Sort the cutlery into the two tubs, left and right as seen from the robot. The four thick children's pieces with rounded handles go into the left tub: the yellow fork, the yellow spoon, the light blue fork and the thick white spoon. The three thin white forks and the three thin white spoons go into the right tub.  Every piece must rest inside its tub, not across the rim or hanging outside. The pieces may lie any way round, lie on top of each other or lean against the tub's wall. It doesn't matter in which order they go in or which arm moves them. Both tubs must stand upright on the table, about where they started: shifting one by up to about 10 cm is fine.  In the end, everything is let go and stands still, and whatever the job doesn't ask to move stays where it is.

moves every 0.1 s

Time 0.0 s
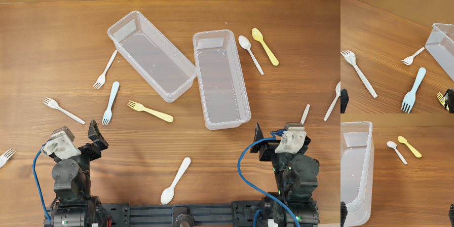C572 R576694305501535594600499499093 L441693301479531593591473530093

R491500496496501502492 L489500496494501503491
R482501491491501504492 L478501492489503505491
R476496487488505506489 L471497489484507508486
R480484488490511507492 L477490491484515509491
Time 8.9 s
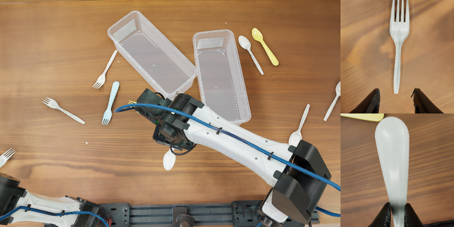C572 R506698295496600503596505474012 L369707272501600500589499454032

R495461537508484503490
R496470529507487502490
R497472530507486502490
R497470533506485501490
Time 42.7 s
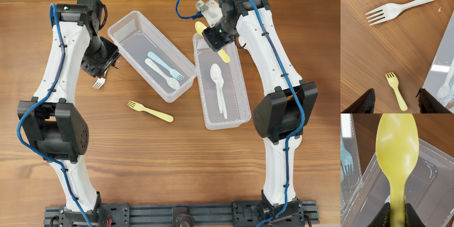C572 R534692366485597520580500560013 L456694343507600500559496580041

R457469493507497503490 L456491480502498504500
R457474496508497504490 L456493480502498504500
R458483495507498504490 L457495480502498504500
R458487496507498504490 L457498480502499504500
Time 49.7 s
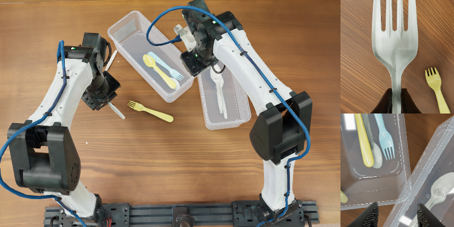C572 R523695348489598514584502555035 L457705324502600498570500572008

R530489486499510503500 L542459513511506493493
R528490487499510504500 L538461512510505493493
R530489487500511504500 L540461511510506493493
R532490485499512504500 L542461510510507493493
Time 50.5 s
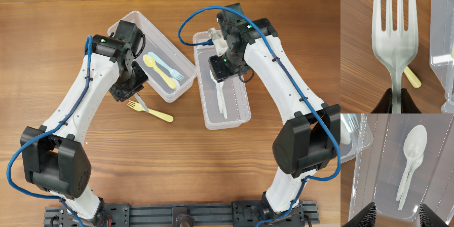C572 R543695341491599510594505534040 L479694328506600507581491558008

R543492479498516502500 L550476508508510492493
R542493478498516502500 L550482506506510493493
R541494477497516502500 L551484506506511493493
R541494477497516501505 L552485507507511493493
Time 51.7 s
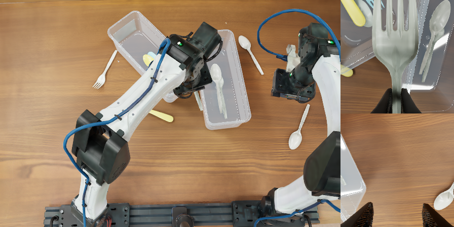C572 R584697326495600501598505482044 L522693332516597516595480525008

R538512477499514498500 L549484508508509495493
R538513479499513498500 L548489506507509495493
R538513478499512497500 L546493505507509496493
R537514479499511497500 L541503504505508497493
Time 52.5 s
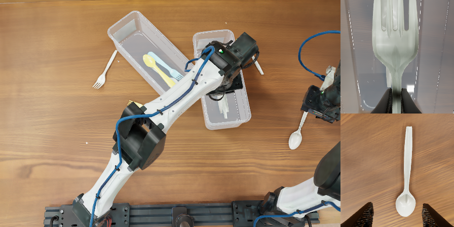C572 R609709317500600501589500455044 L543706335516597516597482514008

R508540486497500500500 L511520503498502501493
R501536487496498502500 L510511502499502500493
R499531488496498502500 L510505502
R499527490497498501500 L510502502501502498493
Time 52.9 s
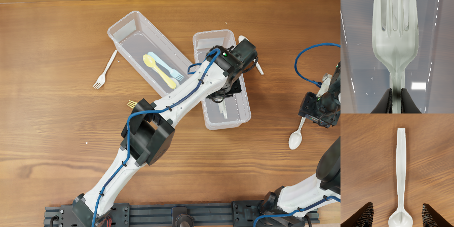C572 R610718316501600501589500455044 L543715336512598513598486514008

R499525490497499501500 L510502502501502498493
R498522489497499501500 L509505501501502498493
R498519489497499501500 L510501501501502497493
R497517490497499501500 L510497501502502497493
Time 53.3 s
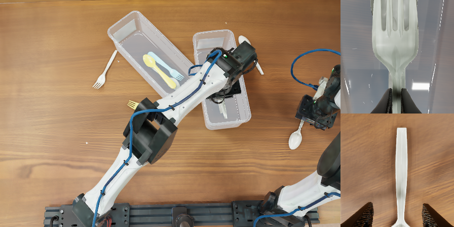C572 R610723316501600500589500455044 L544718336511599512598487514008

R497517491497499501500 L508499500501502497493
R496517492497499501500 L508501500501502497493
R495516491497499501500 L507503498500502498493
R495514491 L506502498500502498493
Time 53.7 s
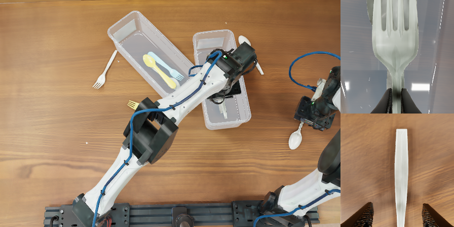C572 R610726316501600500589499455044 L544720337512598513598486514008

R496511491 L507500498500502498493
R496510492 L506497498500502498493
R496509492 L507496498501502498493
R496509492 L507494498501502498493
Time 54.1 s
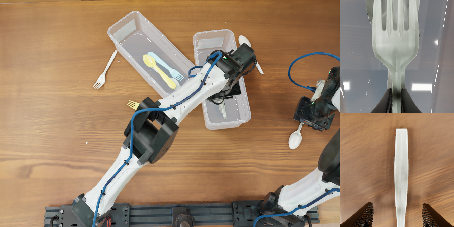C572 R610726316501600500589499455044 L544721337511599513598487514008

R496508491 L507494498501502498493
R496508492 L506494498501502498493
R497506493 L505494500501502498493
R498504496 L503494501
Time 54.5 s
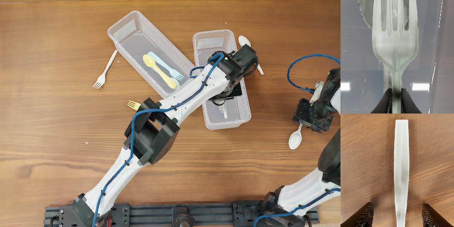C572 R610727315500600499589499455044 L545721336512598513598486513008

R498504496 L502495501
R498504496 L502495501
R498504496 L502495500
R498504496 L502495500
R498504496 L502495500
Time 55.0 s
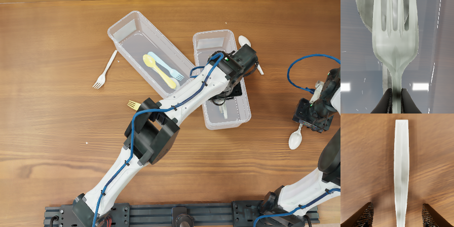C572 R610727315500600499589499455044 L546721336512598513598486512008

R498504496 L502495500
R498504496 L501495501
R498504496 L501495501
R498504496 L501495501
R498504496 L501496501
R498504496 L501496501
R498504496 L501496501
R498504496 L501496501
R498504496 L501496501
R498504496 L501496501
R498504496 L501496501
R498504496 L501496501
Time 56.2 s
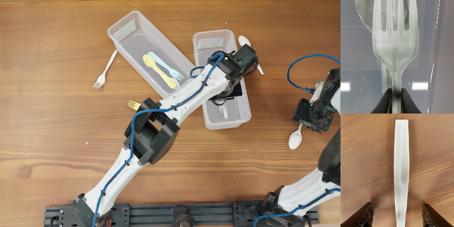C572 R610727315500600499589499455044 L546721336513598513598486512008

R498504496499499501460 L501496501500500499523
R498504496499499501460 L500497501500500499523
R499504495499499500479 L500499500500500500516
R499504495499499500492
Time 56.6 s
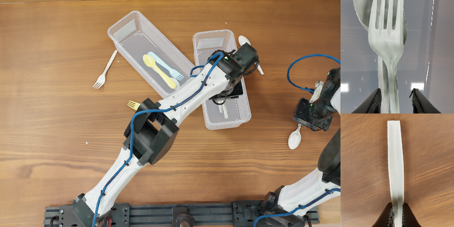C572 R609727315500600499589500455008 L546719336514598513598484512029

R499504495499500500492 L499502500
R499504495498500500492 L499502500
R498495495 L498490499
R497487496 L498478498500500500500
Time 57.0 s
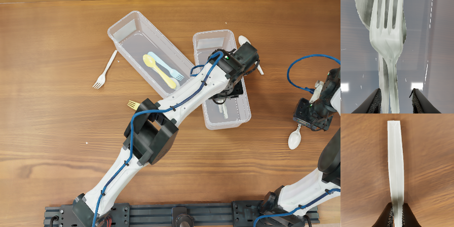C572 R609727315499600499589500455008 L546718336514598513598485512029

R489476502499498500492 L504458500503496494500
R482464509 L509442502506492489500
R480458520505497498492 L507437501506490487500
R483456528509497497492 L503441500504489487500
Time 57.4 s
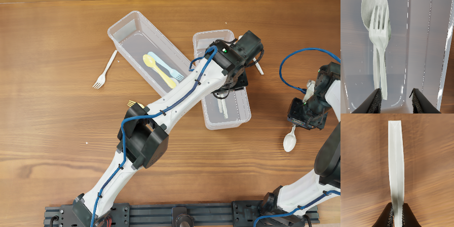C572 R602722313497600491592499460008 L547700337522595520595475516029

R483457528509498497492 L500451498502489489500
R489466521508499498492 L499473498499492493500
R485465522508499498492 L485486497494490498500
R479460523507497498492 L473491495491488501500
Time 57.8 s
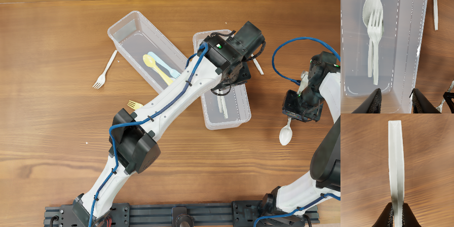C572 R596716317498600491593498464008 L546689335526594521592469523029

R479460524508497498492 L472492496491489501500
R478458525509497498492 L468491500491487500500
R476457523508497499492 L464497499489486502500
R478460522508497499492 L469503498489487502500
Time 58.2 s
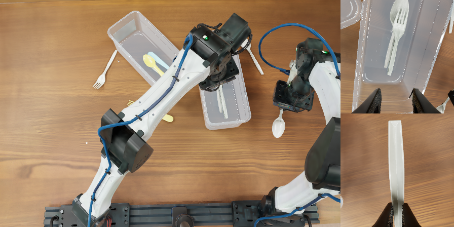C572 R587708322500600492596498471008 L536685334522596516590473535029

R475461524508496499492 L466507497489485501500
R472463522507495500492 L462509494488484501500
R478469520507496500492 L469508494490487500500
R479476519505496500492 L467507495492485499500
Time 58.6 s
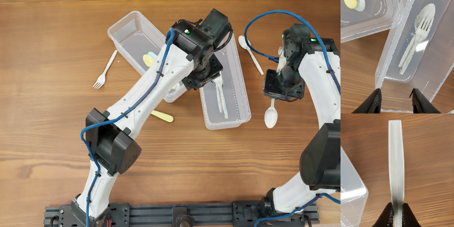C572 R579700327501600496598498478008 L526685332521597511584476549029

R478479517503495501492 L463509493491484498500
R482483515503496501492 L470509494492487498500
R480485515503495501492 L467508496493485497500
R477485516503494501492 L465510494492484497500
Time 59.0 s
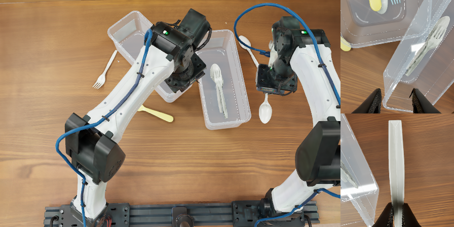C572 R573697330501600496599498485008 L516684331523597510576476560029

R480487514503495501492 L471511493492487499500
R478488514503494501492 L469512495492486498505
R476489515502494501492 L466516493491485497505
R480489514503495501492 L472517493492487498500
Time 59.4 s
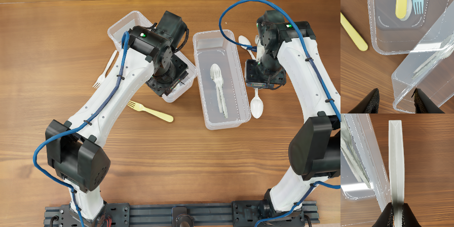C572 R565696333501600496600499493008 L505685329524597508567477571033

R479491515503495501492 L470519494492486498500
R477490516503494501492 L468523492491485497500
R480491514503495501492 L474521492491488498500
R478491513502495501492 L472524493491487498500
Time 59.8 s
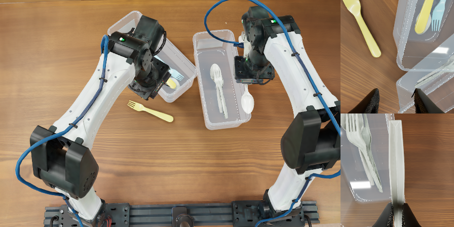C572 R559696336501600496600499500008 L496689328526596507557479580033

R476490515502494501492 L472529492492487497500
R480490514503495501492 L477526491492489498500
R479492512503495501492 L477527492491489499500
R482491512502496501492 L481526493492490498500
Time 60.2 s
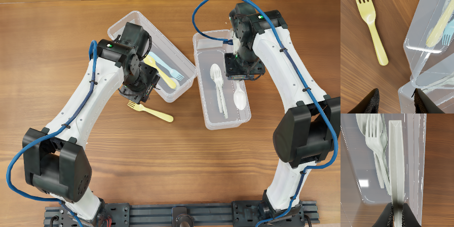C572 R552696339502600497600499506008 L489694327528596506548481586033

R480491513502496501492 L478528492492489498500
R486492510502497501492 L484522492493492499500
R488492509502498501492 L487519492494493499500
R489490508503498501492 L489518493495494499500
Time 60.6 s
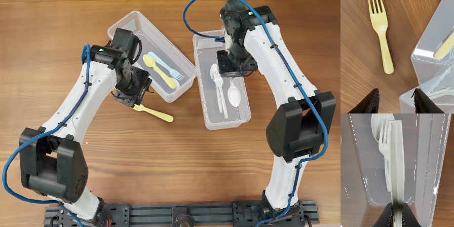C572 R548696342502600496599499510008 L485699326529596505542483589033

R488491509503498502492 L487519492494494499500
R489491507502498501492 L488519492494494499500
R491491507 L489517493494495499500
R491492507 L490516493495495499500
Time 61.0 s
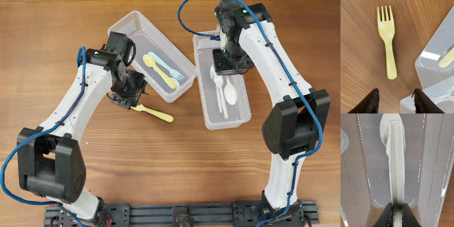C572 R545696343502600496599499512008 L482702326529596504539484591033

R491492507502499502492 L491516494495495499500
R491492506502499502493 L491517493494495499500
R492491505 L492515493495496499500
R494491504 L494514493495497500500
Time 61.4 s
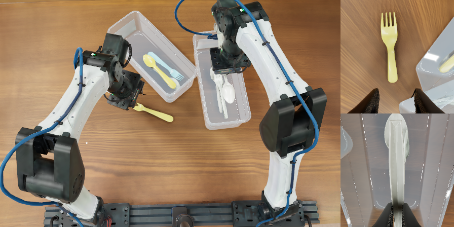C572 R544696344502600497599499513008 L480703326530595504536484592033

R495491504 L496512493495497500500
R496492504 L496511493495497500500
R496492503 L496511493495497500500
R496492503 L496511493495497500500
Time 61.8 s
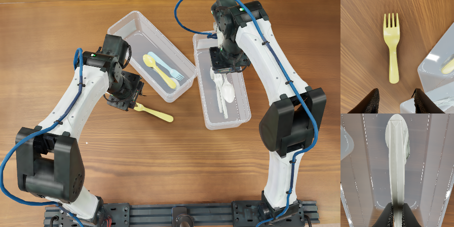C572 R544695344502600497599499513008 L480704325530595503536486592033

R496493502 L497509495496498500500
R497496501 L499507497497499500500
R498498500 L499506498
L500505499
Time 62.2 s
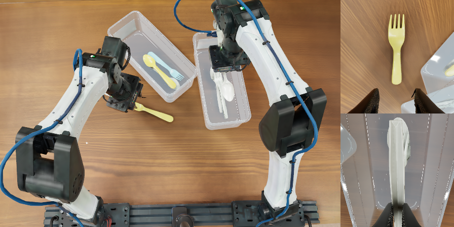C572 R543694345501600498599499513008 L479705324530595502534487593033

L500505499
L500504500
L500504500
L500503500
